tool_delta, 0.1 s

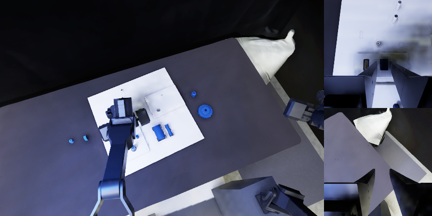R 487 611 240, 19 82 54, 94 0 -34, 28. L -153 762 256, -21 87 45, 91 0 42, 24. Camera 799, 0 92 39, 100 0 0

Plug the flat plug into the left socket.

R500500500500500500501 L506499491500501500501
